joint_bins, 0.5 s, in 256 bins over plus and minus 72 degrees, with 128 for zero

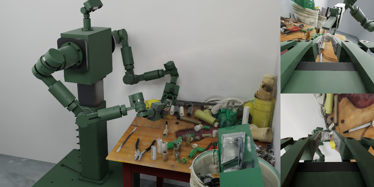R joints 131 -97 69 63 74 -67 -148, 499 11 139, 11 95 -28, -19 -25 -95, 33. L joints -108 -106 91 -90 -56 88 56, 488 55 134, 12 -95 -29, -95 -19 24, 25. Camera 951 -1675 871, -32 88 -34, 94 35 0

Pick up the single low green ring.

134 143 116 156 100 117 176 101 145 129 144 72 169 154 77 56
